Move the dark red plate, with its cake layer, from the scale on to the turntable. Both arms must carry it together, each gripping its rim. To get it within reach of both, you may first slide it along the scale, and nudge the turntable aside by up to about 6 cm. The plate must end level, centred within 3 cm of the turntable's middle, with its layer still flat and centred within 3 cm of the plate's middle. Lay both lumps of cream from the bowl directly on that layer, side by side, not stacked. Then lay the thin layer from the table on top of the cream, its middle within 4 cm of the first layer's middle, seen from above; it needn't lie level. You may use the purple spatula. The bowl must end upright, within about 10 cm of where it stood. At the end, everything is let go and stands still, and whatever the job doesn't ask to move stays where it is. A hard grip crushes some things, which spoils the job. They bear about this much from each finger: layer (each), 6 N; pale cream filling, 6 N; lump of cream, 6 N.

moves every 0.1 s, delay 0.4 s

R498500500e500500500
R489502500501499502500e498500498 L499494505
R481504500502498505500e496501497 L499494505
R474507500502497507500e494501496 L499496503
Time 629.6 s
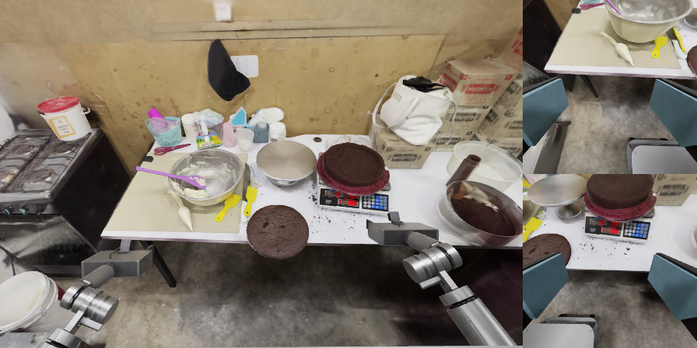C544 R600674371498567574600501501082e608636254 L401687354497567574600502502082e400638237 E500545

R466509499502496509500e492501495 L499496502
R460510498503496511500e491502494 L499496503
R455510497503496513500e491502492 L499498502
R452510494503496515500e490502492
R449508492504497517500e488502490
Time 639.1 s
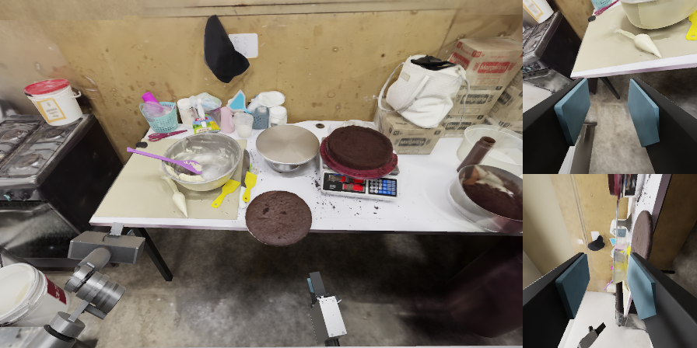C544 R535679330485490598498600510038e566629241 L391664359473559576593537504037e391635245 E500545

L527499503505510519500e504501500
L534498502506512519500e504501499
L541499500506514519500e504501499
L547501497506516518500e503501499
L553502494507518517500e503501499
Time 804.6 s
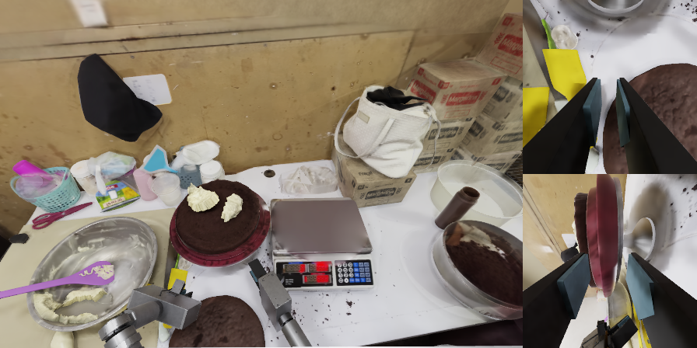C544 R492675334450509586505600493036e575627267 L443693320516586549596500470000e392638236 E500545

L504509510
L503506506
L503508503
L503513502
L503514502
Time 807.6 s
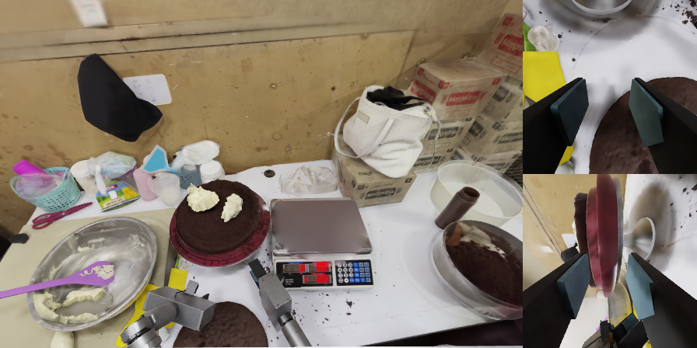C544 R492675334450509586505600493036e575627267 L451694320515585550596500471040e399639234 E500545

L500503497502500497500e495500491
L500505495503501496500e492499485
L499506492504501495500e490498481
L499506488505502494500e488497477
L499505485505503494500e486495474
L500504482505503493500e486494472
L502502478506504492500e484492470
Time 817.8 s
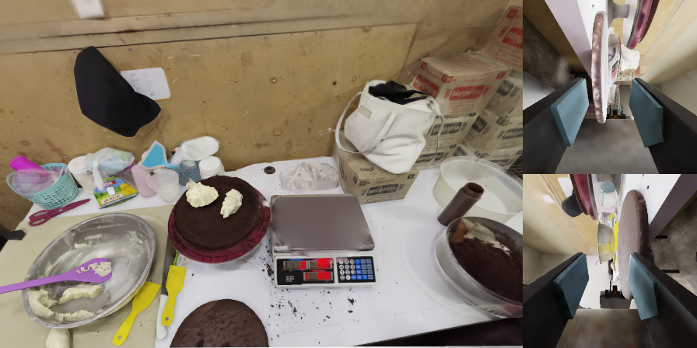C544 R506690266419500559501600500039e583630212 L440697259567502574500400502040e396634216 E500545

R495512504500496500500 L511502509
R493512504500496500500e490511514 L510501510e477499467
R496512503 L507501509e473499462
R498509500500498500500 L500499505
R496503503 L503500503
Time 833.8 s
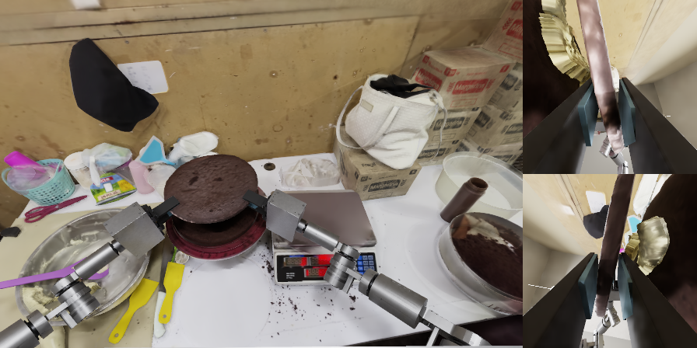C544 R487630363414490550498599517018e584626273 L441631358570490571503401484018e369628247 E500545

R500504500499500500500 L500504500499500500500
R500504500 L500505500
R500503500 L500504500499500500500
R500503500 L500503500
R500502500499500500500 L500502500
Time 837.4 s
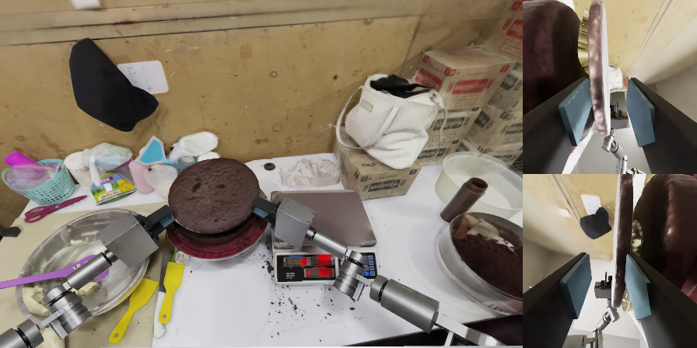C544 R494636359414492550498599513034e593627272 L435637353570493571502401488034e365627243 E500545

R510492494 L492491492
R510492495 L493491492
R509492495 L493492492
R508490496 L493490493
R507489496 L494489495
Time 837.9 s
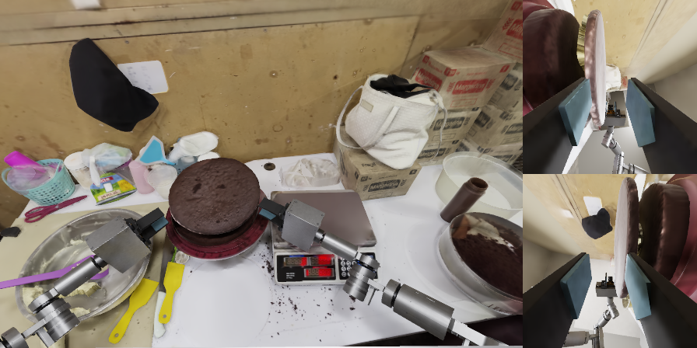C544 R499633356414492550498599513034e599628269 L432635349570492571502401488034e362625239 E500545

R505492497 L496491496
R503497499 L499496498
hold
hold
hold
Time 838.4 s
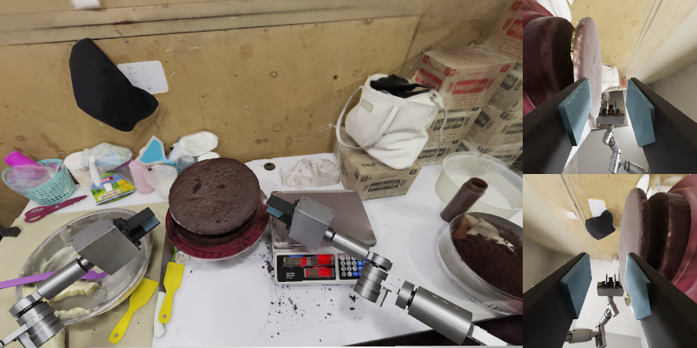C544 R503628355414492551498599513034e604629268 L428630346570492571502401488034e358623236 E500545

hold
hold
hold
hold
hold
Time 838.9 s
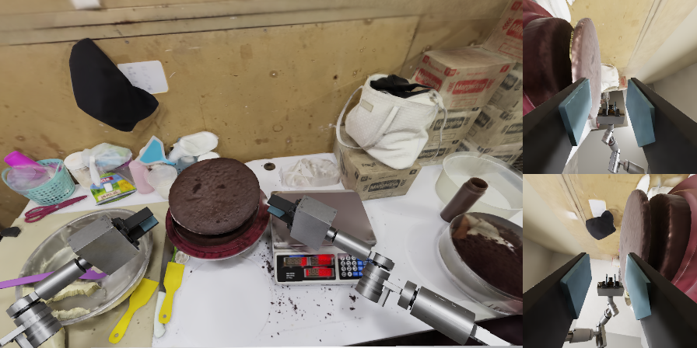C544 R504628355414492551498599513034e605629267 L428629346570493571502401488034e358622235 E500545

hold
hold
hold
hold
hold
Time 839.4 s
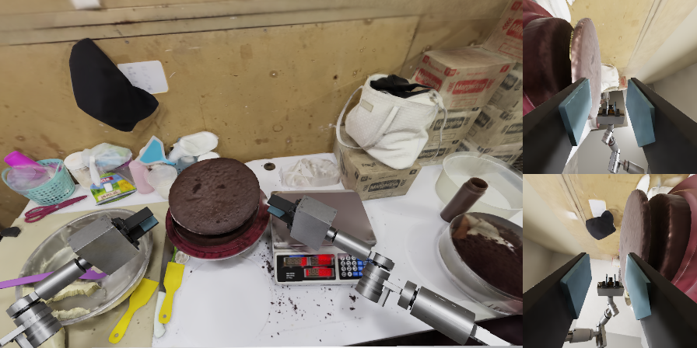C544 R504628355414492551498599513034e605629267 L428629346570493571502401488034e358622235 E500545

done
